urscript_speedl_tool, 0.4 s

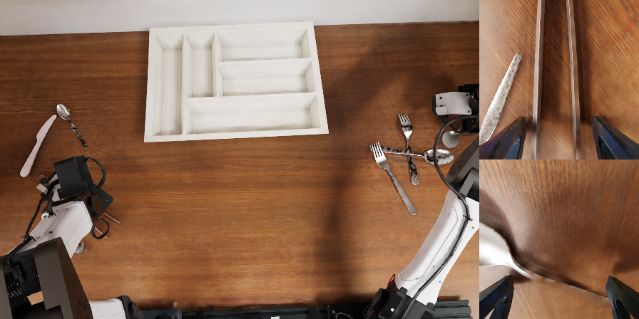R 560 880 456, 18 98 10, 4 -11 99, 75. L -355 884 228, -36 90 23, 56 1 83, 54. Camera 898, 0 93 37, 100 0 0

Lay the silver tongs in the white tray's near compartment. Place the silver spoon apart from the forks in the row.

speedl(in_tool([0.000, 0.000, 0.000, 0.00, 0.00, 0.00]), a=5) # right
rq_move(47) # right
speedl(in_tool([0.001, 0.000, 0.001, 0.00, 0.00, 0.00]), a=5) # left
rq_move(107) # left
